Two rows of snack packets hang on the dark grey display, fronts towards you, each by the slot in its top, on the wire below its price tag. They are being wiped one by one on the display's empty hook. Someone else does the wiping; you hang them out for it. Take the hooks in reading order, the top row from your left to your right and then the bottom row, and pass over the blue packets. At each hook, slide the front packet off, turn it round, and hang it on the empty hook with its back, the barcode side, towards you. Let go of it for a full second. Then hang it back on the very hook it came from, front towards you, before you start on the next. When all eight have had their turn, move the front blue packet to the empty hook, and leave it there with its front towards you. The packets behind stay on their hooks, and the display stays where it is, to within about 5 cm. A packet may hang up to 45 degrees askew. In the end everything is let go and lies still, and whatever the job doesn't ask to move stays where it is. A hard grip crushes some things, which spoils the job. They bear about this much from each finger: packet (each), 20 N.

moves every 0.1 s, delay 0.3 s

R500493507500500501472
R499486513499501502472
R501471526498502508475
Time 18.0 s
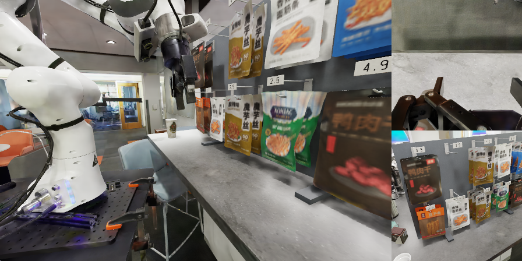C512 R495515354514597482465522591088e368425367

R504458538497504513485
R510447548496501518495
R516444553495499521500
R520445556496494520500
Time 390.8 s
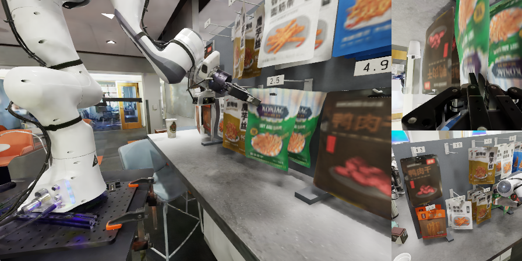C512 R552512377575550458549500587009e412417375

R513502506
R510502504
R510503504
R509503504
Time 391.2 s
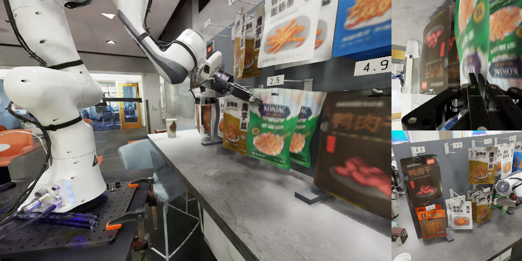C512 R555512379576550458549500587009e414417376

R508503504
R508504504
R508505504
R507505504
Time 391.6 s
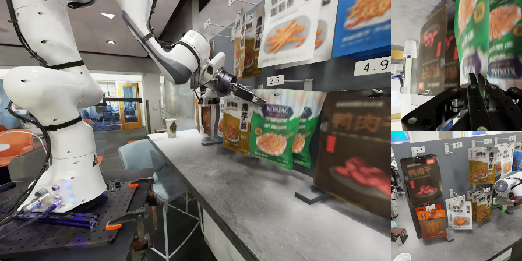C512 R557513380576550458549499587009e417418375

R505504503
R503503502
R502502502
R501502502
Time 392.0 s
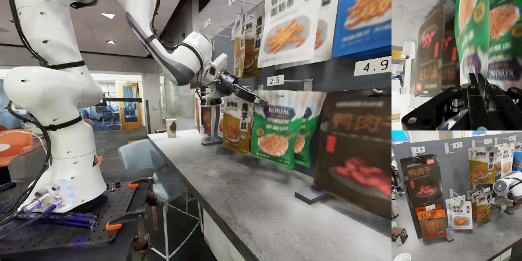C512 R559513380575550458549499587009e419418375

R501502502
R500502501
R500502501
R500502501
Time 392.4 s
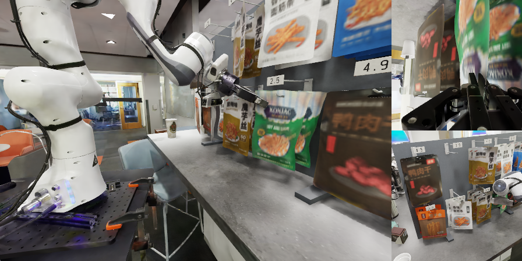C512 R560514381575550458549500587009e420418375

hold
hold
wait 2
R499501500500501500525
R499501500500501500525
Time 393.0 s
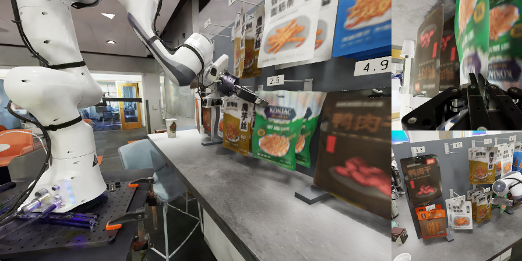C512 R560514381575550458549500587009e420418375

R499501500500501500522
R499501499501501500513
hold
hold
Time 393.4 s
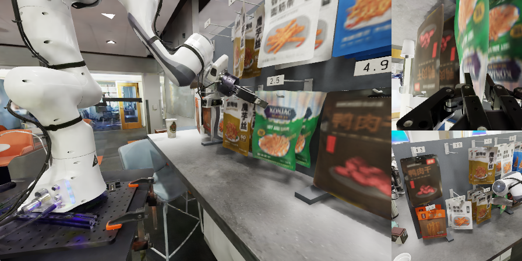C512 R560514381575550457549500587030e420418375

hold
hold
hold
hold
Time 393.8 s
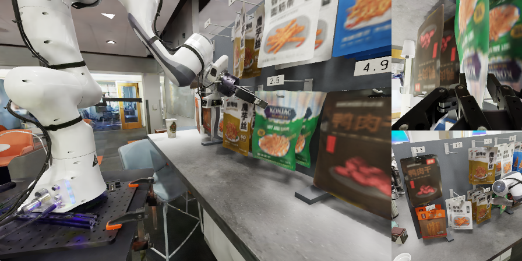C512 R560514381575550457549500587034e421418375

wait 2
R498492499
R497484499
R499480502
R500477506498498500500
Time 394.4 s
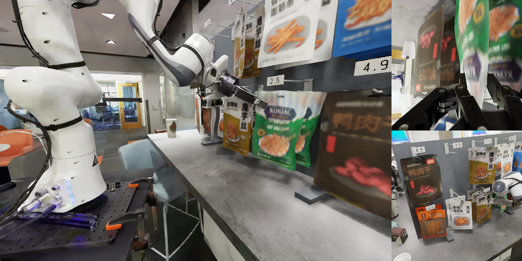C512 R560514381575550457550499587034e420418375

R502482511498497500500
R504488515498496501500
R500489514498496501500
R496489512498497501500
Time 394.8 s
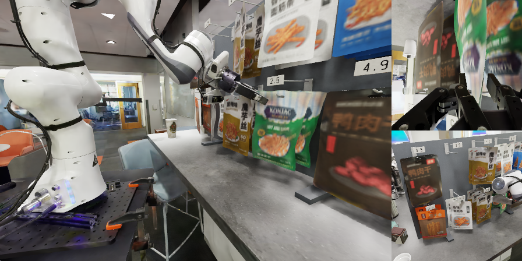C512 R560510381575550457551498586034e419418376

R488485510498497501500
R481480508498496501500
R472475509498493500500
R464474509498491500500
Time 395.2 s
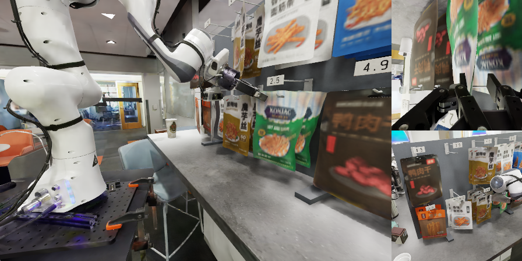C512 R561508385575550458549498587034e418418376

R456478510498486500500
R451483509498482501500
R449492500498478500500
R449499491498476500500
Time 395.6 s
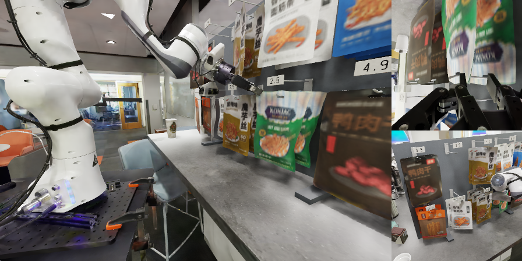C512 R557503388578550462545498589034e411417376

R459498474498484501500
R470494461500492503500
R480490464500497502500
R492487464499499503500
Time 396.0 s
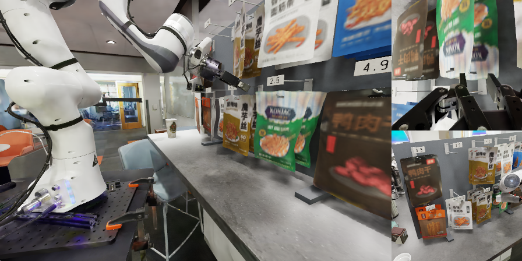C512 R545500388584550480524499597034e397417375

R499486463498501503500
R505485460499502504500
R504488471499501503500
R506487470499501503500
